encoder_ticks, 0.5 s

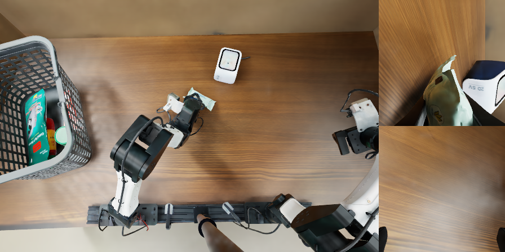R joints -49 76 72 -61 -15 -67, 235 -453 235, 47 -14 -87, 29 -90 31, 103. L joints -34 122 51 39 -16 -94, 439 10 33, 83 -22 -51, 46 -23 86, 27. Camera 37 37 912, 31 0 -95, -1 -100 0
1489,2910,2869,1354,1874,1284,103,1665,3442,2625,2497,1865,973,27

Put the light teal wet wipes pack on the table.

1489,2910,2869,1354,1874,1284,103,1664,3448,2626,2502,1861,972,45
